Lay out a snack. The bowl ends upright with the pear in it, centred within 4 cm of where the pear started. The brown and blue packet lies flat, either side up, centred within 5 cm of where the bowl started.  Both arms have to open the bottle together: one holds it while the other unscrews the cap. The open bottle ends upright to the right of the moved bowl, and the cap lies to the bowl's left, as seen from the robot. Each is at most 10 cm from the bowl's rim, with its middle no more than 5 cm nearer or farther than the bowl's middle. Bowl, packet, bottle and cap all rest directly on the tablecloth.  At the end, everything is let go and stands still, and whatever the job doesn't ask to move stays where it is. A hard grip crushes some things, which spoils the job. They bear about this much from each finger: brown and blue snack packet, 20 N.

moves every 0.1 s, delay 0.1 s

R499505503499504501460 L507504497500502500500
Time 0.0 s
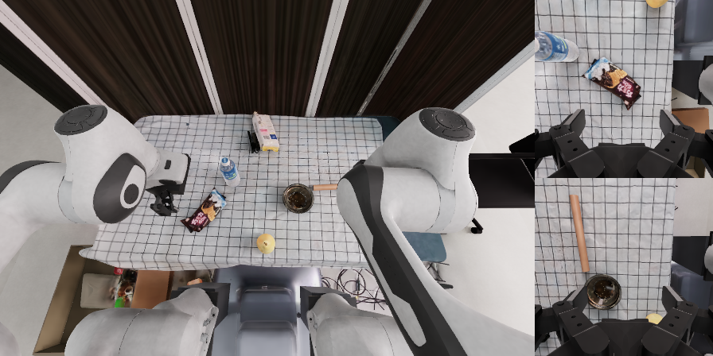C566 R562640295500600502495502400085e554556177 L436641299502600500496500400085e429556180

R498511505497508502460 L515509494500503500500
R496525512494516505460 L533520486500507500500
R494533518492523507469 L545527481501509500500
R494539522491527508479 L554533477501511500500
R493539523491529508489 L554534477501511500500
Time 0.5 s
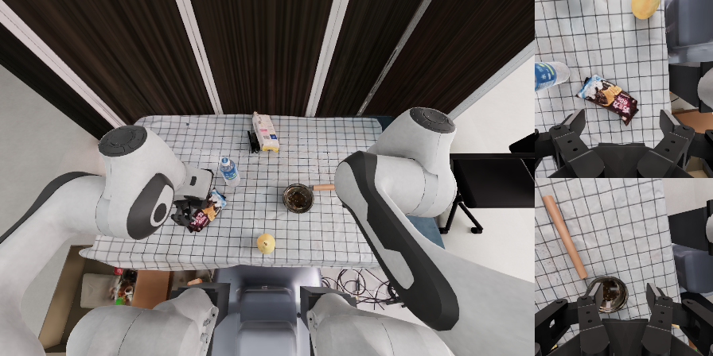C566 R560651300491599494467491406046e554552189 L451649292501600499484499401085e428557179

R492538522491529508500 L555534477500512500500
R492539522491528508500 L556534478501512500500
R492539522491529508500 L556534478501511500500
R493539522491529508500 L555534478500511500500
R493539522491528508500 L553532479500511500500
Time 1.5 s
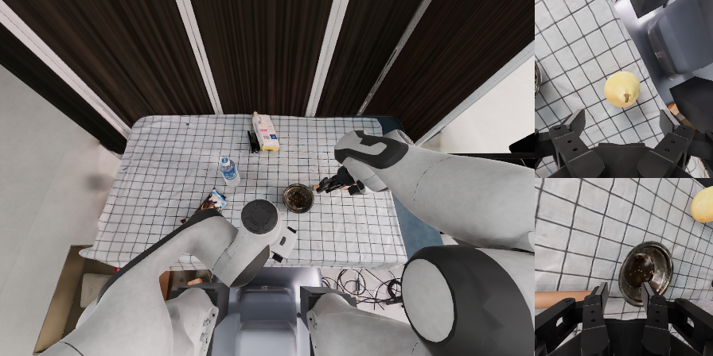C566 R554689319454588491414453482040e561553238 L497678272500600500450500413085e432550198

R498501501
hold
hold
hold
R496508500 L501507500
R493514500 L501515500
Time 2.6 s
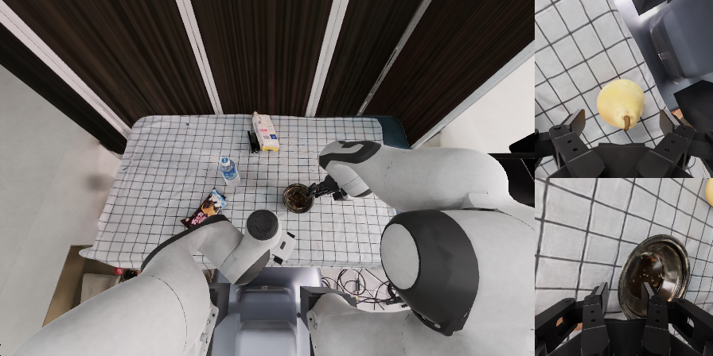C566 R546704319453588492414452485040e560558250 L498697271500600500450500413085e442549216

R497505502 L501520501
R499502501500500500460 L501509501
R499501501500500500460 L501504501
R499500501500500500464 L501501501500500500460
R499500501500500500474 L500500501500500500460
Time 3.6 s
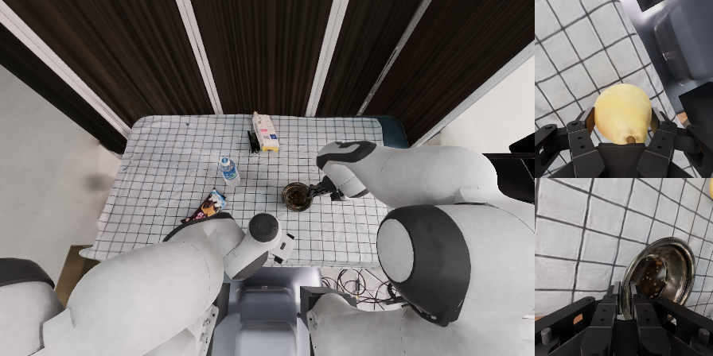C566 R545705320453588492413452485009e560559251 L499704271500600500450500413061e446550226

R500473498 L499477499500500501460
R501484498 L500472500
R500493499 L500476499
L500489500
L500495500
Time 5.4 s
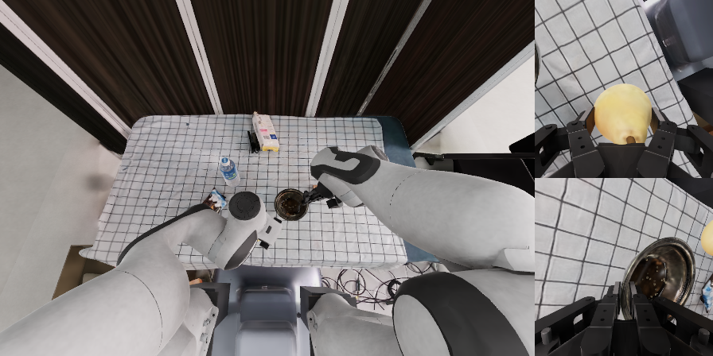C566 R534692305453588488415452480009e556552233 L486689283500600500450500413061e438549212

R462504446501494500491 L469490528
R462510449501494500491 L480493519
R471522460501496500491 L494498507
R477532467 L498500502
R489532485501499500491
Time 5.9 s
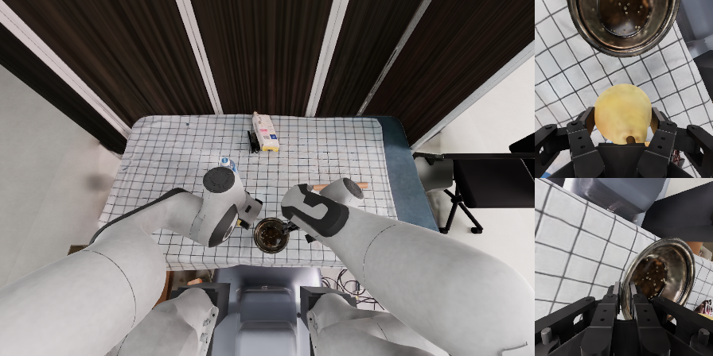C566 R516697280455588483417452471009e551549220 L475685294500600500450500413061e436548212

R495529495
R499514503
R500507502
R500501500501501500531
R501501500501501500531
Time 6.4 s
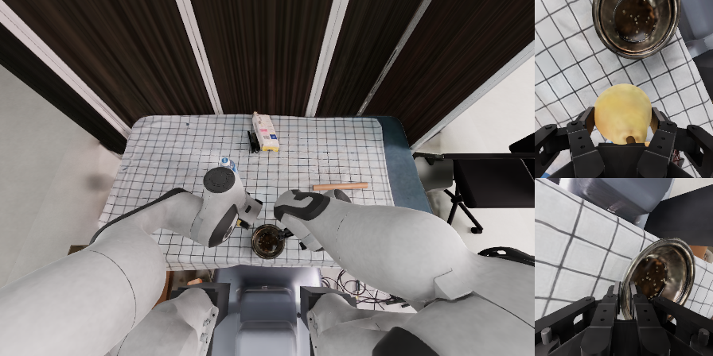C566 R513706277455588483418452470010e548551231 L474686294500600500450500413061e436548212

R501501499500500500529
R501501499500500499519
R501501500500500499510
hold
hold
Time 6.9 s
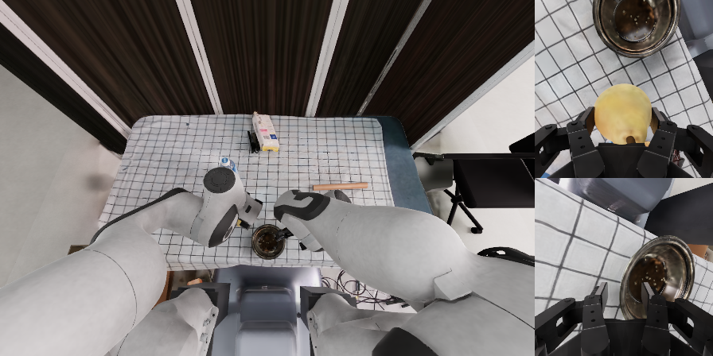C566 R513706277455588484417452470040e549551230 L474686294499600500450500413061e436548212

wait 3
R503494501
R506488502
R508475510502499502540
R509467516503498503540
R502466530510495506540 L502500499
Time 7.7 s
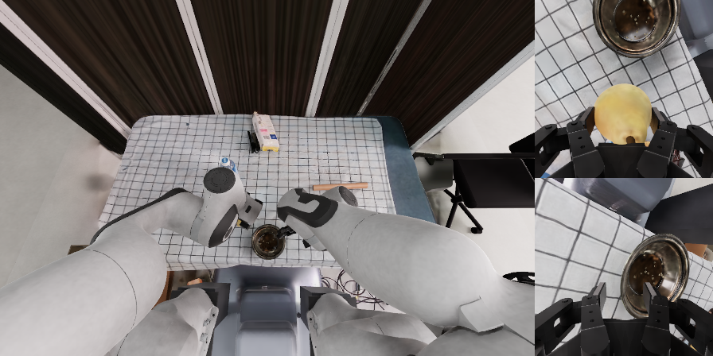C566 R516700280455588485418452468048e550550225 L474686294499600500450500413061e436548212

R495470538516492509532 L503500497
R485478544522490513522 L517502487
R482482545525489515513 L529503477
R476486547527489516500 L545504464
R473490548526488515500 L550505459
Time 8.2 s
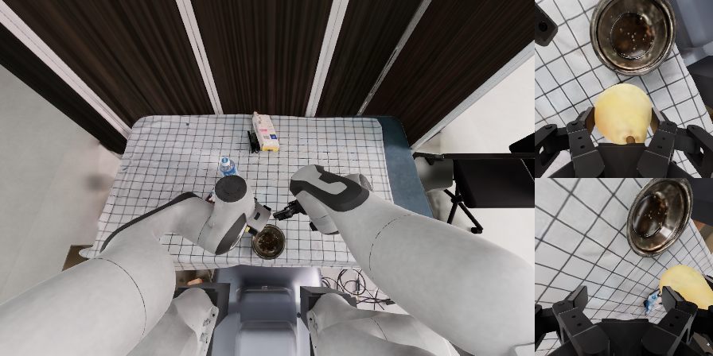C566 R511686301439579507435456438084e552549221 L483687287499600500450500413061e438549212

R469491547526488515500 L544514464
R468492547526489515500 L535523472
R464492542527489516500 L518531488
R461494538527488515500 L509532496
R462495534523490513500 L501520502
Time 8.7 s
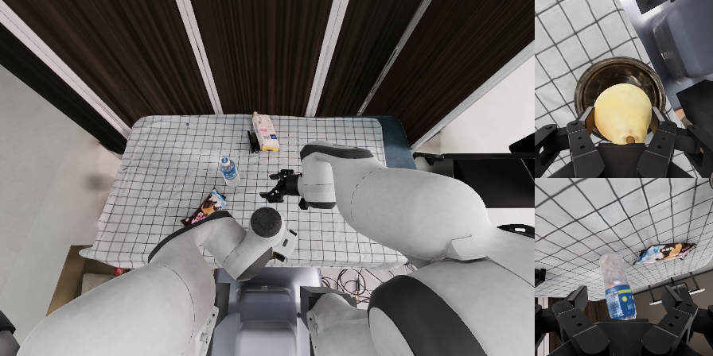C566 R494681324418553523462480410084e551554239 L500697273499600500450500413061e443549218

R464495532520492512500 L500511501
R475496522513495508500 L501501501500500500524
R485498514507498504500 L500501499500500500524
R495498506503499501500 L500501500500500500524
R497496503 L500501500500500500518
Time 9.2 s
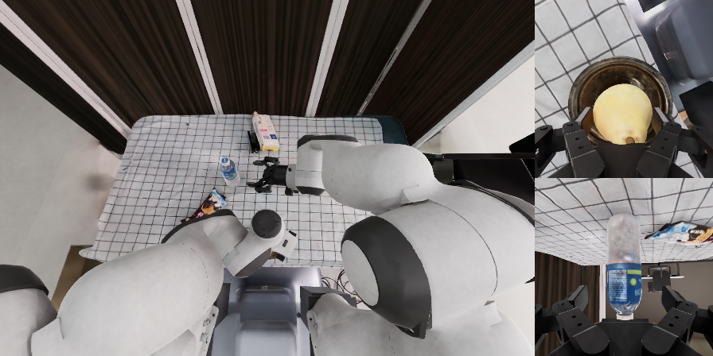C566 R481680335409535524474499404084e549561254 L500701273500600500450500413072e446550225

L499500500500500500509
hold
hold
hold
hold
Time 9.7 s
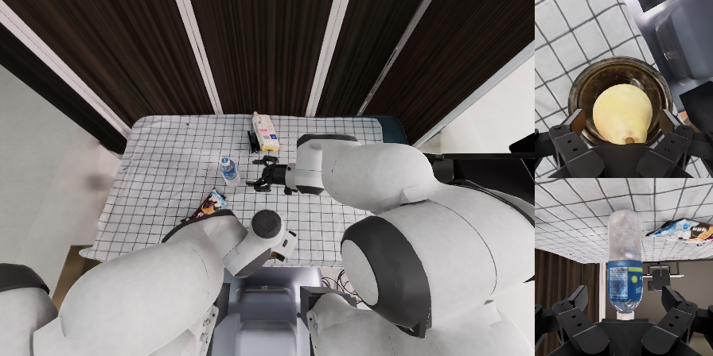C566 R481680336409534524474499403084e549561254 L500702273500600500450500413085e446550225

hold
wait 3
R493502501 L500491500
R486505503 L499482500
R470512507 L490466501
R460517510 L481457503
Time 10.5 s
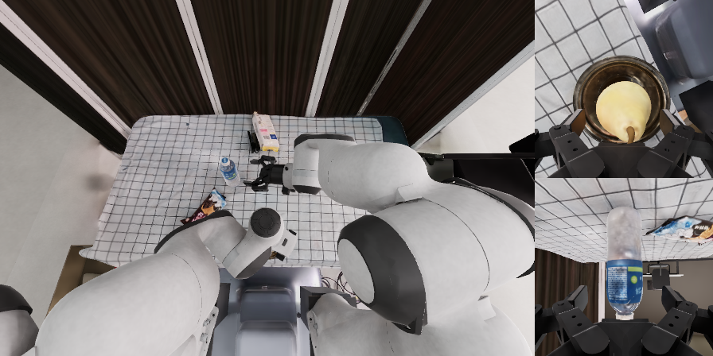C566 R477681336409533524474499403084e547562255 L499697274500600501450501413085e444550219

R458517511 L462465509
R463515510 L449477513499498500500
R476510508 L437495516499495500500
R484507506 L435499519500494500500
R494503503500501499460 L435504519500494501500
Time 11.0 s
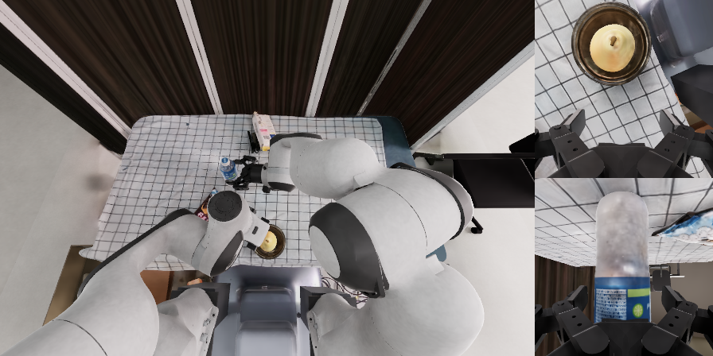C566 R459688341409534524474499403084e541569263 L476684280500600500455500411085e432550198

R498501502501501499460 L435506520500494500500
R499500500500500500460 L435509520500493500500
R499500500500500500460 L435510520500493500500
R500500500500500500460 L435513520500493501500
R500500500500500500460 L436514521500493501500
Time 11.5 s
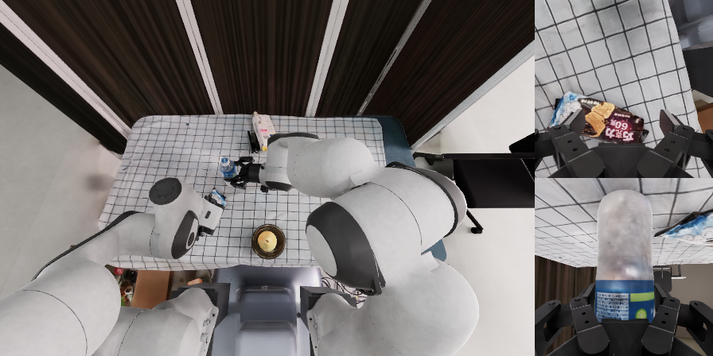C566 R458688341409534525474500403061e540570264 L443688290501600501467501406085e432550202

R500497500500500500460 L437518520499494501500
R500494500 L439520520499495500500
R500482500 L450519517500496500500
R500470500 L462517513500497500500
R500467500 L483509506
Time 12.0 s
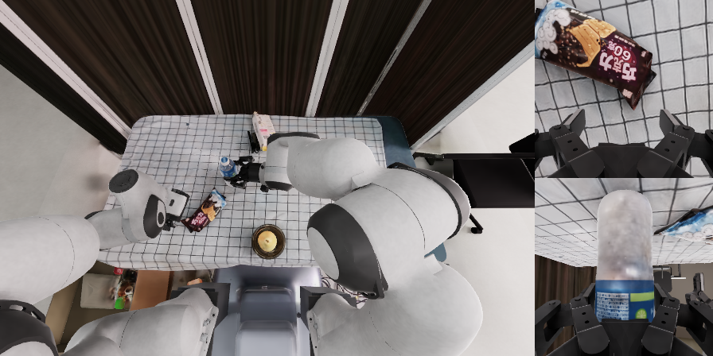C566 R458685341409535525474500404060e540569262 L413697299500600500477500403085e429549223

R500475499 L492504504
R500490499 L499500501
R500496500 L499500500
R500497501 L499501500
R499496501
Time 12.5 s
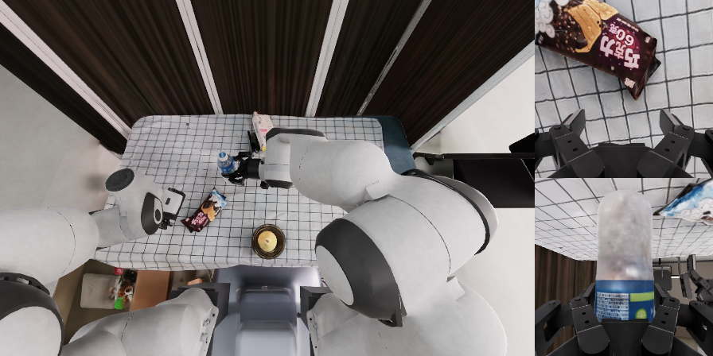C566 R459678341410535525474500404060e541565257 L410698301500600500478500403085e428549228

R499496501
R500497500
hold
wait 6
R506498494500498500490 L500506500
R513495488500497500490 L500512500
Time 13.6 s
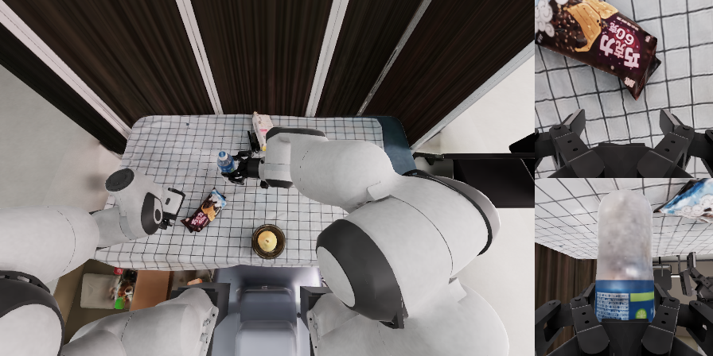C566 R459677341409534524474500403060e542564256 L410699301500600500478500403085e427550230

R529490474500494500490 L501525500
R540488465500492500490 L501532501
R549491456499489501490 L505529500
R551495455500489501490 L508522500
R551499455500489501490 L517508501
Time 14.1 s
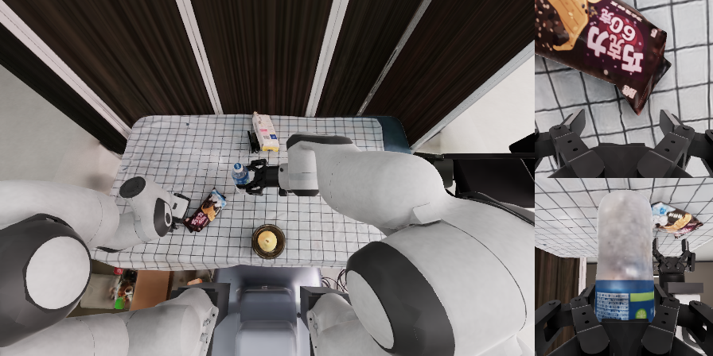C566 R476673325407534511488500401060e549557246 L411712300500600499478499403085e426553244

R550499455500489500490 L522503500501501500500
R550498454500489500490 L527500505500502500500
R551498455500489500490 L528499508500502500500
R551499455500489501490 L530499513500503500500
R551501455500489501490 L532500514500503500500
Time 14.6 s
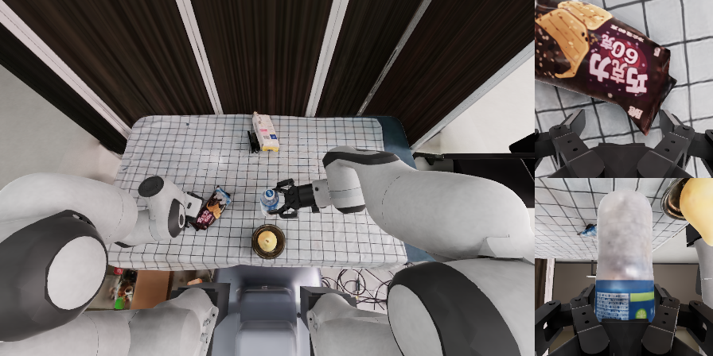C566 R502673300406535492508500400060e557553236 L423713302500600500474500403085e429554247

R551503456500490501490 L536501515500503500500
R551505455500490500490 L538500515500503500500
R544513461500492500490 L540500513
R538521466500495500490 L540500511499501500500
R524529478 L541500510
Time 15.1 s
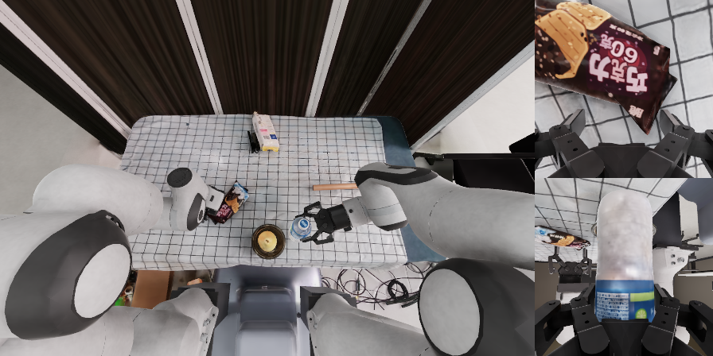C566 R526677277409535477524500403060e564552234 L442713309500600501469501405085e436556250

R515533487 L541500509
R505524498 L541500507
R500513502 L540500505
R499503503 L541500504
R499502502 L541500503500498500500
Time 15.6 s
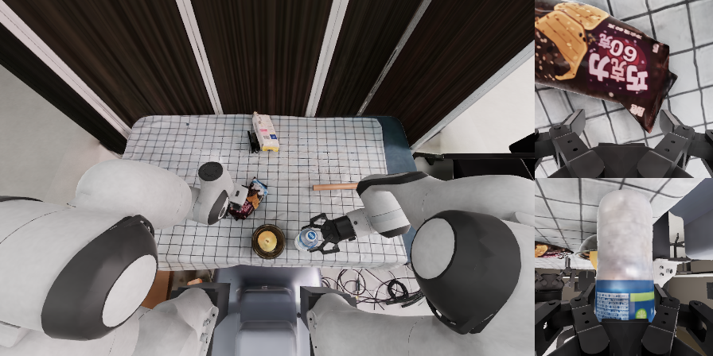C566 R532688272409534476525500403060e568556244 L463713313500600500468500405085e443558252

L542500502500496500500
L542500501500496500500
L543500500499495501500
L543500499499495501500
L542500498500494500500
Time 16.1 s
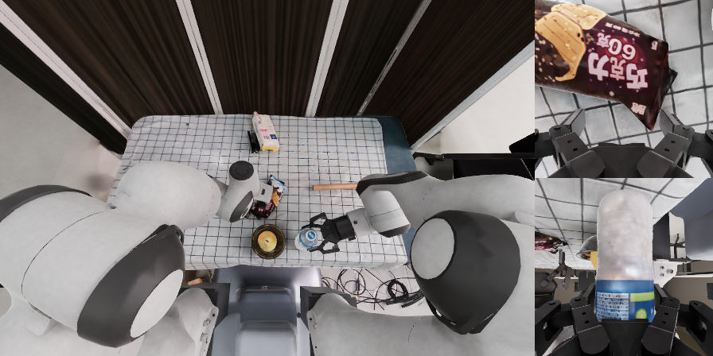C566 R532688272409534476525500403060e567556244 L485713313500600500475500403085e451560253

L541500498500494500500
L538500496500494500500
L537500497500493500500
L529499497500494500500
L523500498499495501500
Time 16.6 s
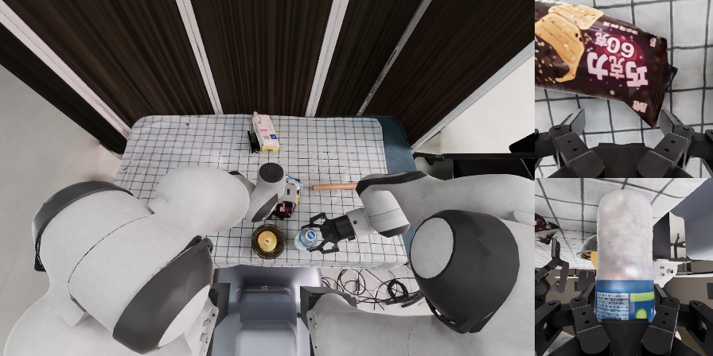C566 R532688272409534476525500403060e567556244 L505713311500600501485501401085e459563254

L514499499499497500500
L509500499
L501500499
hold
hold
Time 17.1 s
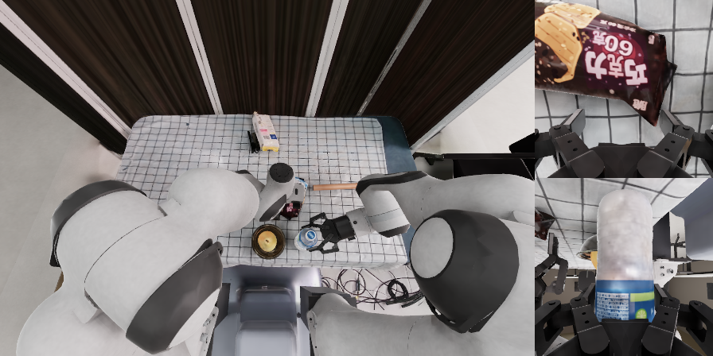C566 R532688272409534476525500403060e567556244 L510713311500600500489500401085e462564254

hold
hold
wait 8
L499496499
L497493498
L495478496500502501473
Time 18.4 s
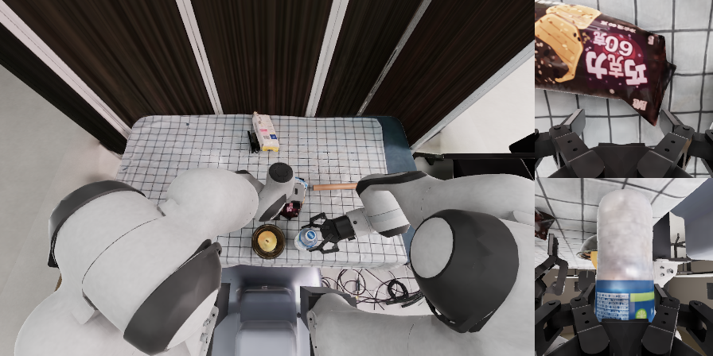C566 R532688272409534476525500403060e567556244 L510713311500600500489500401085e461563252

L495467495500504501473
L500450493500513501476
L504444489500522500485
L508441485500530500494
L510441483500535500500
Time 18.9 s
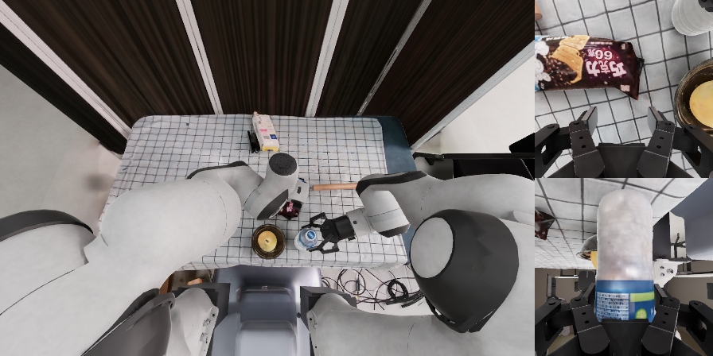C566 R532688272409534476525500403060e567556244 L511691307500600501464501407058e451554239

L513445479499536501500
L515447478499535501500
L521454470499535500500
L525459465499536500500
L529469458499536501500
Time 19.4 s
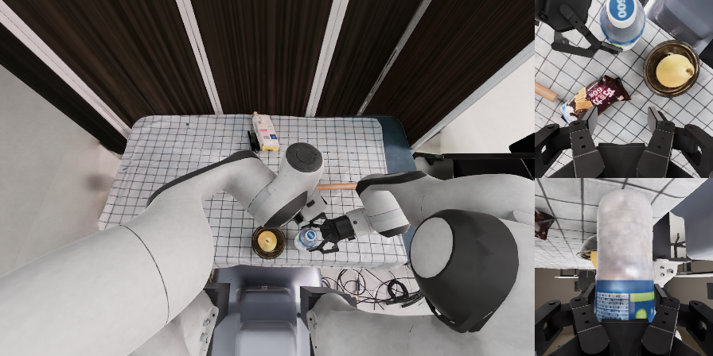C566 R532688272409534476525500403060e567556244 L520663294500600501413501450058e440549222

L531475457499536501500
L528489461499531500500
L524497467500526500500
L513503482500515500500
L508502491500507500500
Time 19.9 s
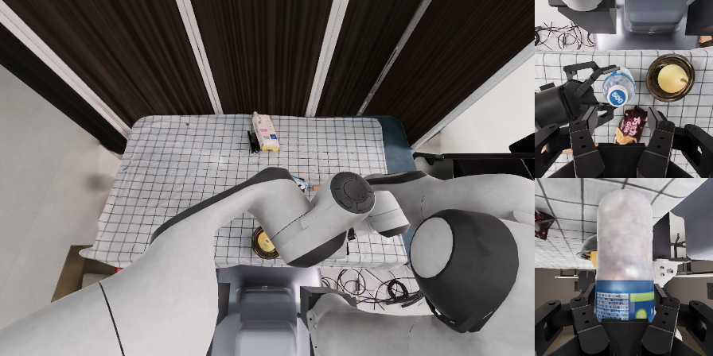C566 R532688272409534476525500403060e567556244 L533655274500600500400500505058e438548215

hold
hold
hold
hold
hold
hold
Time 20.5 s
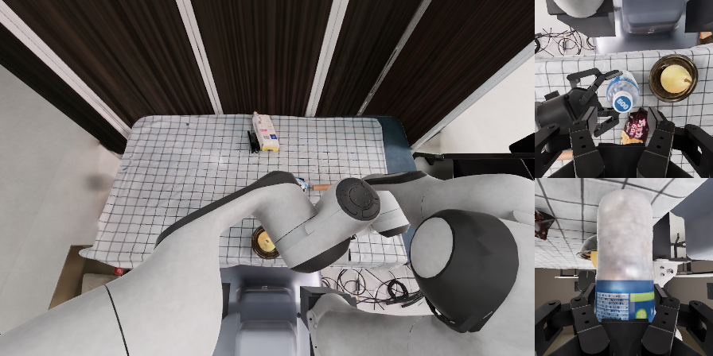C566 R532688272409534476525500403060e567556244 L534655273500600500400500509058e439549216

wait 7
L500506500
L499513501
L499523501
L499528501
L499522500
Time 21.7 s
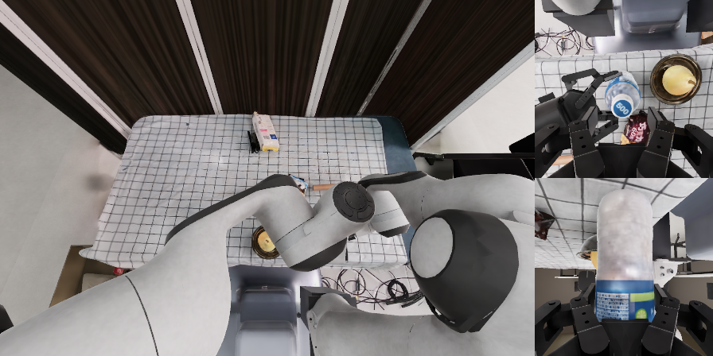C566 R532688272409534476525500403060e567556244 L534662273500600500400500509058e441549217

L500513500
L500503500500500500460
L500501500500499500460
L499501500500499500460
L500500500500500500460
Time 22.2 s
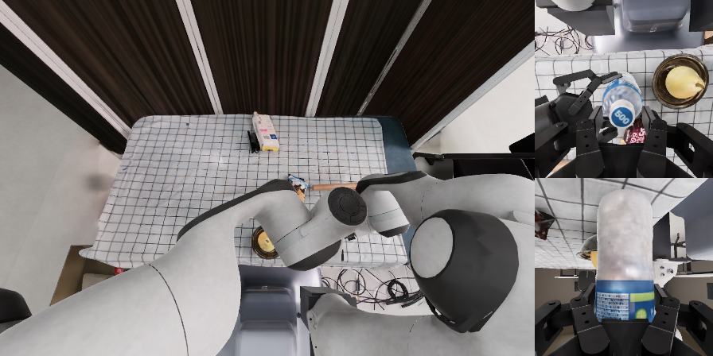C566 R532688272409534476525500403060e567556244 L534667273500600500400500509042e443549220

L500500500500500500463
L499500500500500500471
L499500500500500500471
L499500500500500500472
hold
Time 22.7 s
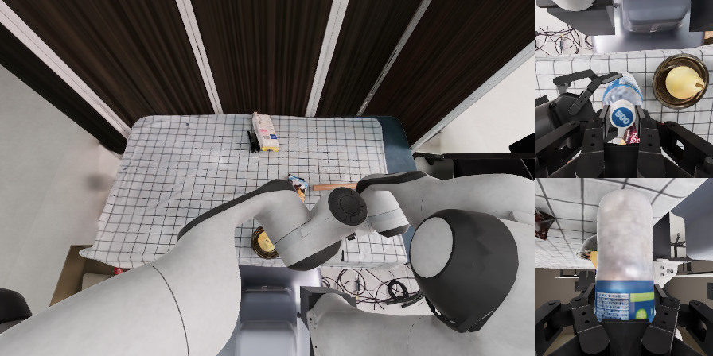C566 R531688272409534476525500403060e567556244 L534667273500600500400500509029e443549220

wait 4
R501501500
R501501500
R501501500 L500500500500493500490
R501501500 L500500500500487500490
R502501500 L500500500500472500490
R502501500 L500500500500460500490
R502501500 L500500500501454500490
R502501500 L500499500501452501490
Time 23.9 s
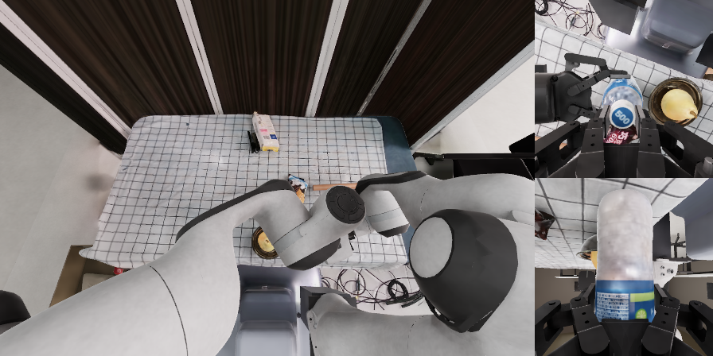C566 R531688273409534476525500403060e567557245 L534667273500600499408500461029e443549219

R502501500 L500499500501451501490
R502501500 L500498500500451501490
R502501500 L500498500500451500490
R502501500 L500497500500451500490
R502501500 L500498499500451501490
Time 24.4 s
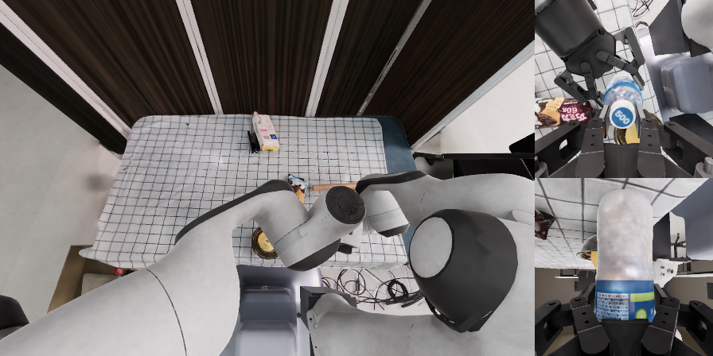C566 R531688273409534476525500403060e567557245 L534666273501600500476500403029e443549218

R502501500 L500499499500451501490
R502501500 L500500499500451501490
L500499499500451501490
L500499499500451501490
L500498499500450501490
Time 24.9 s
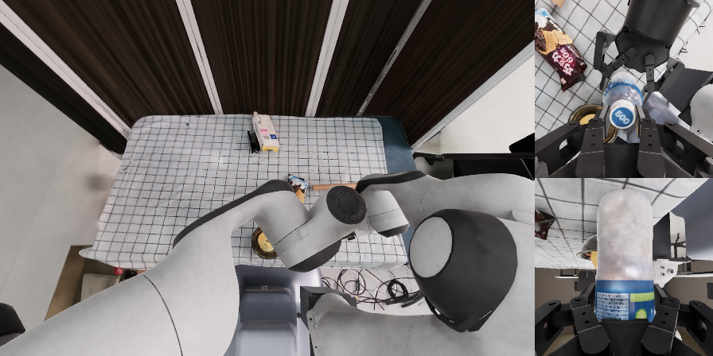C566 R531688273409534476525500403060e567557245 L534665273500600500564500423029e443549217

R501501500 L500497499500453501490
R501501500 L500496500500456501490
R501501500 L500494500500469500490
R501501500 L500492500500481500490
R501501500 L500492499500491500490
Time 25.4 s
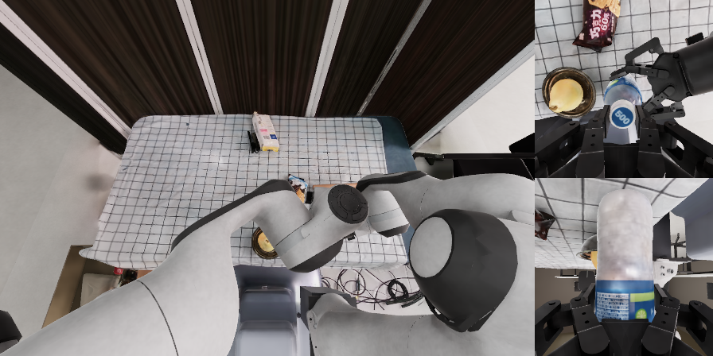C566 R531688273409534476525500403060e567557245 L533663273500600500599500486029e443549216

R501501500 L501494499
R501501500 L503497499
R501501500 L502499500
R501501500 L502499500
R501501499 L502499499
R501501500 L502499499
R501501499
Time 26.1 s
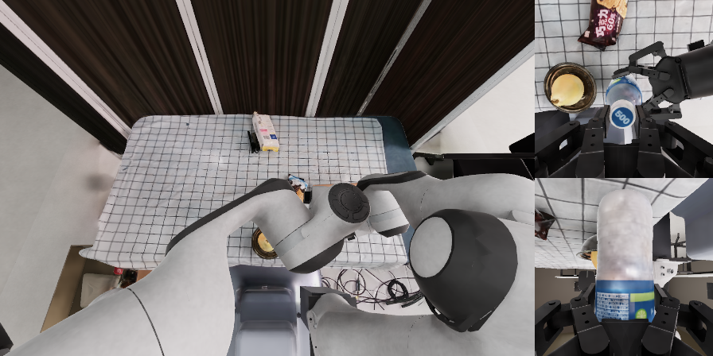C566 R531688273409534476525500403060e567557245 L533662273500600500600500491029e442549214

R501501500
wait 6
R501501500 L497496501500502500490
R502501500 L494493501500503500490
R501501500500500500525 L479491502500511500490
R501501500500500500525 L466493502500519500490
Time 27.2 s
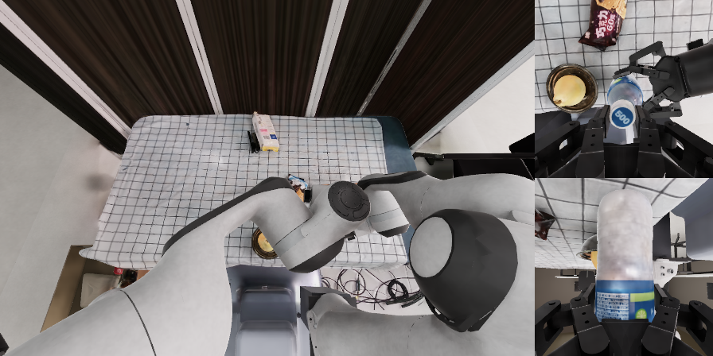C566 R531688273409534476525500403060e567557245 L532660274500600500599500486029e440549213

R502501500500500500525 L452500503500526500490
R500498499500499501517 L447505504500530499490
R507493502500499501507 L448513503500531499490
R515492504 L450517504500531499490
R529486508 L455526503500532499490
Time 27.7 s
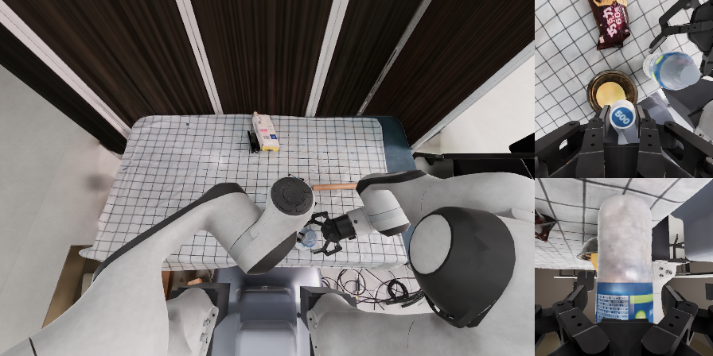C566 R534688273409534476526500403085e568557245 L508662276499600499579500439029e429549202

R536481508 L457531505501532499490
R536475509 L458535505501531499490
R531472508 L459535504501531500490
R520476505 L461535505500531499490
R513482503 L463537505500531499490
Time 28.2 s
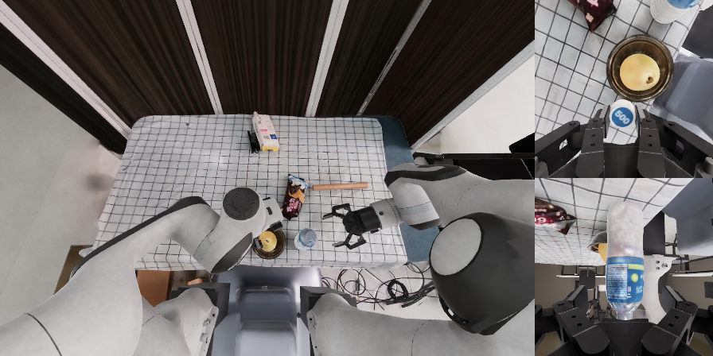C566 R550678278409534476526500403084e571555240 L486678278499600500532500405029e425550203

R504492500 L470543504501523499490
R500497499 L477547504501517500490
R499500498 L487549503501509500490
L493549503
L499538502
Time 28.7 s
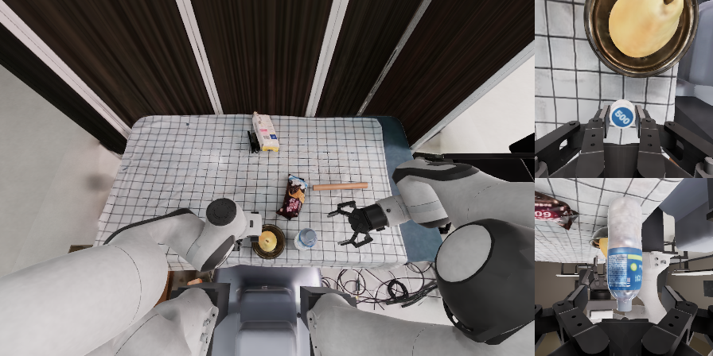C566 R552675278409534476526500403084e571555238 L473701279499600499501499400029e434549220

L500529501
L502513503
L501507501
L501501500500501500524
L500501500500501500524
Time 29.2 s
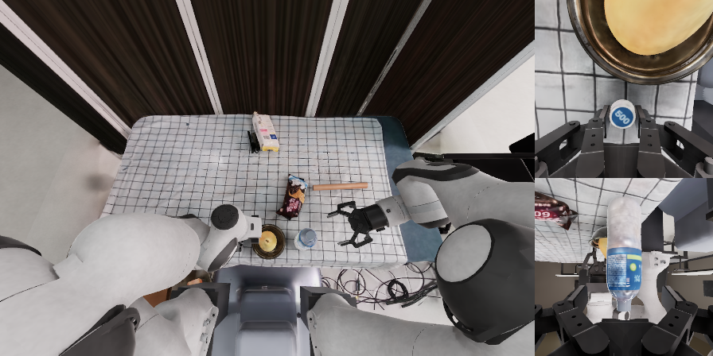C566 R552675278409534476526500403084e571555238 L473712279499600500500500400029e445552236

L500500500500500500524
L500500500500500500516
L500500500500500499508
hold
hold
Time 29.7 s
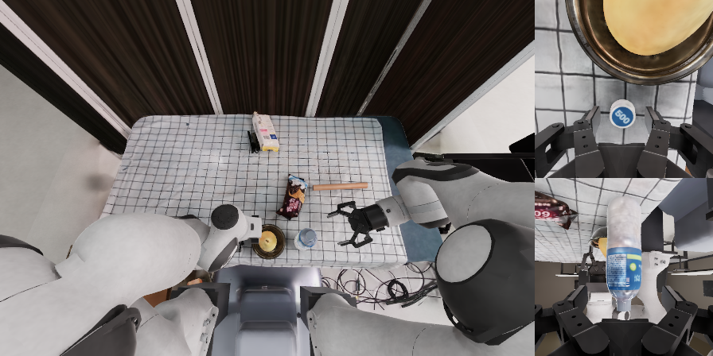C566 R552675278409534476526500403084e571555238 L473712279500600499500499400052e445552235

hold
L500491500
L499482501
L497461505
L494447509
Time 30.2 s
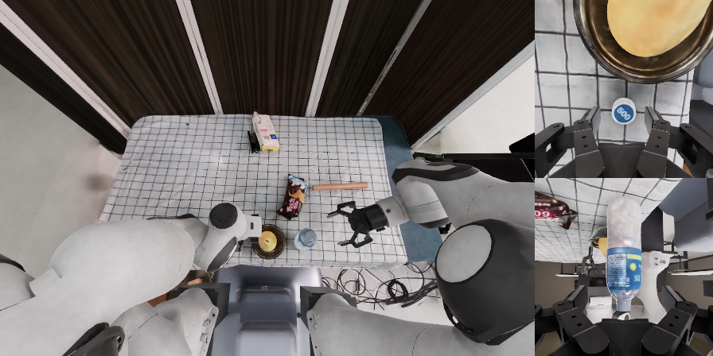C566 R552675278409534476526500403084e571555238 L473707280500600500500500400052e441550230

L491443515
L490449517
L493469513
L497483507
L500495500
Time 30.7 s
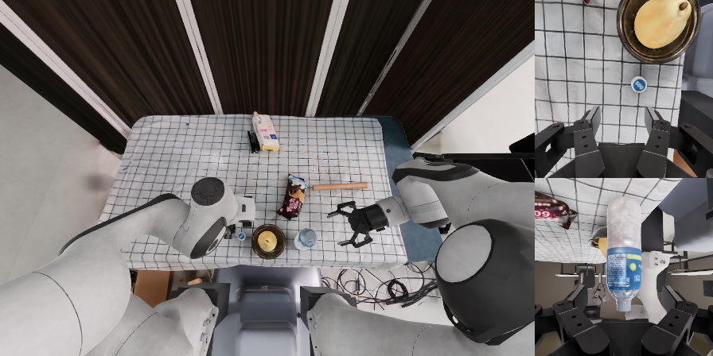C566 R552675278409534476526500403084e571555238 L470684287500600500500500400052e424549207

hold
hold
hold
hold
hold
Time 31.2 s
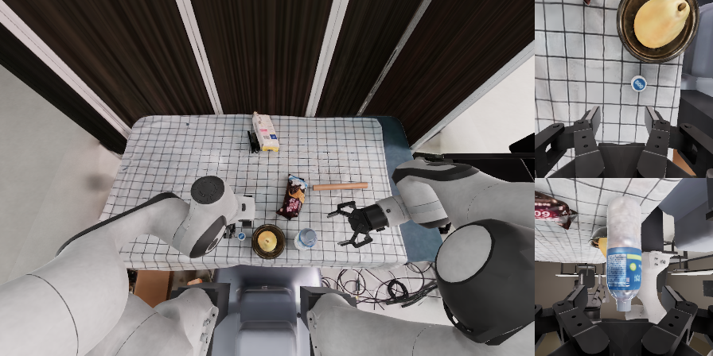C566 R552675278409534476526500403084e571555238 L470683287500600500500500400052e424549206

hold
hold
hold
hold
hold
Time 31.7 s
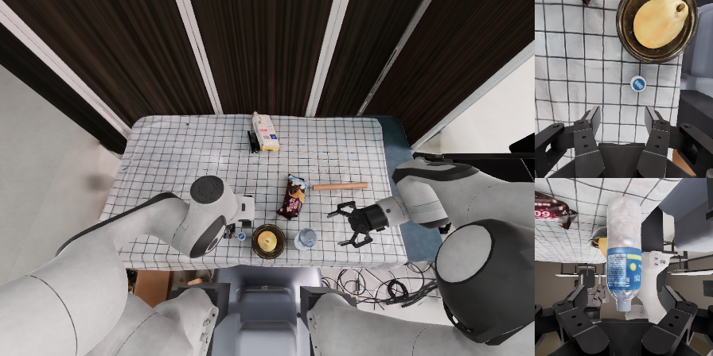C566 R552675278409534476526500403084e571555238 L470683287500600500500500400052e424549206

hold
hold
hold
hold
hold
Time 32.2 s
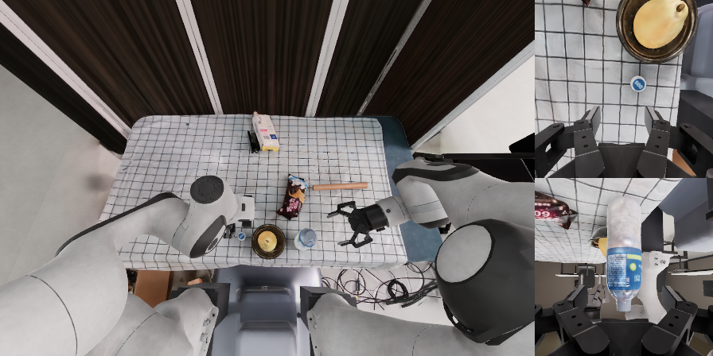C566 R552675278409534476526500403084e571555238 L470683287500600500500500400052e424549206

done
